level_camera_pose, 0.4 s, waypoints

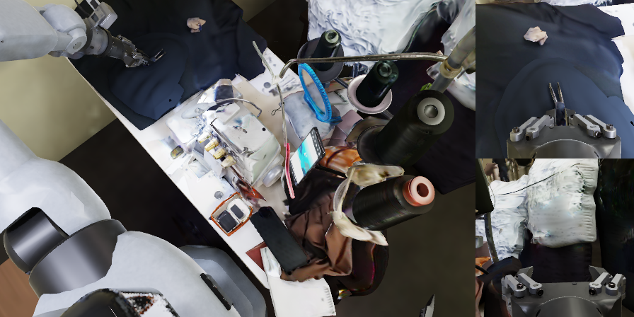R 407 733 -43, 49 29 82, 86 3 -52, 90. L -256 898 616, 43 85 30, 58 0 -82, 15. Camera 973, 0 94 33, 100 0 0
R602683239549529582586503448090 L436725404543585530558500418015

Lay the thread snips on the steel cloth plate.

L439711399544584530557500418000
